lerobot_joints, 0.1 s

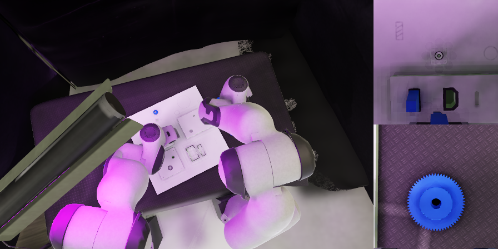R joints 7 19 -16 -143 16 160 15, 460 -341 69, 1 1 -100, 13 -99 -1, 50. L joints -36 18 2 -144 -3 160 8, 385 4 63, -2 1 -100, 11 -99 -1, 12. Camera 194 -61 1257, 20 -7 -98, -32 -95 0
{"right_j1.pos": 7.5, "right_j2.pos": 18.6, "right_j3.pos": -16.3, "right_j4.pos": -142.6, "right_j5.pos": 15.8, "right_j6.pos": 159.9, "right_j7.pos": 14.8, "right_grip.pos": 65, "left_j1.pos": -35.6, "left_j2.pos": 17.9, "left_j3.pos": 2.3, "left_j4.pos": -143.8, "left_j5.pos": -2.6, "left_j6.pos": 160.3, "left_j7.pos": 7.9, "left_grip.pos": 15}

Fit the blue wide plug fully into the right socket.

{"right_j1.pos": 7.5, "right_j2.pos": 18.6, "right_j3.pos": -16.3, "right_j4.pos": -142.6, "right_j5.pos": 15.8, "right_j6.pos": 159.9, "right_j7.pos": 14.8, "right_grip.pos": 66, "left_j1.pos": -36.9, "left_j2.pos": 18.4, "left_j3.pos": 3.2, "left_j4.pos": -143.6, "left_j5.pos": -3.6, "left_j6.pos": 161.7, "left_j7.pos": 7.3, "left_grip.pos": 0}
